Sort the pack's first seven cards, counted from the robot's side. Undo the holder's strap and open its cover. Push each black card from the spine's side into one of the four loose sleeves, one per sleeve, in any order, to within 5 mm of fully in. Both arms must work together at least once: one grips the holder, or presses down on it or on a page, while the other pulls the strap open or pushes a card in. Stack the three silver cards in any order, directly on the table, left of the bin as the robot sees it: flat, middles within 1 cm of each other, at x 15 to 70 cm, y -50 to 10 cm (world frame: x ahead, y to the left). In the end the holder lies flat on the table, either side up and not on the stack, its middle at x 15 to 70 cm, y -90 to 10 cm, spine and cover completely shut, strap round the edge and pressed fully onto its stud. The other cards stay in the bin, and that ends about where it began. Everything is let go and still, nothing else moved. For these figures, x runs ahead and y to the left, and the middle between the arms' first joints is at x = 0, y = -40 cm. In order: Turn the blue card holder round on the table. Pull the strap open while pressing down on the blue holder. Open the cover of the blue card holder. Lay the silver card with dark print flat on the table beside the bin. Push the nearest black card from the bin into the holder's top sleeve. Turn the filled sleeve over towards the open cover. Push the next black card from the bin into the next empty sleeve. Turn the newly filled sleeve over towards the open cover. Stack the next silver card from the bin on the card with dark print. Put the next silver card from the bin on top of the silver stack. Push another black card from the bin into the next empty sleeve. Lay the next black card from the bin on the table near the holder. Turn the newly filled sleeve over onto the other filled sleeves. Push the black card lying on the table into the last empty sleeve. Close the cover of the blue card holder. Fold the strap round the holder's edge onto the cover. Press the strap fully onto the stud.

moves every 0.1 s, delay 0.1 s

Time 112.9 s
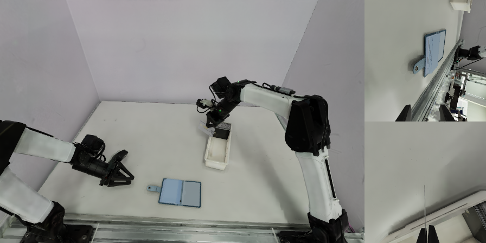C540 R528637404460589521570515570000 L455650342588548492547412496031

R463512492491516516500
R460511492491516517500
R455511492490518518500
R451513489489519519500
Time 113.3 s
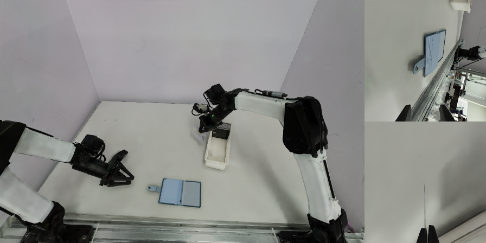C540 R520644400454587519578529556000 L455650342588548492547412496031

R450513489489520520500
R451512490488520520500
R451509492489521521500
R452506495490520520500
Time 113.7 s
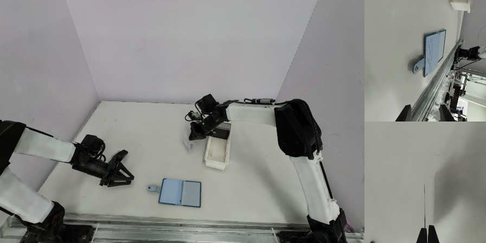C540 R507652395445581519581548533000 L455650342588548492547412496031

R462501496493515517500
R467500498494512515500
R472499499496510513500
R475501499496509512500
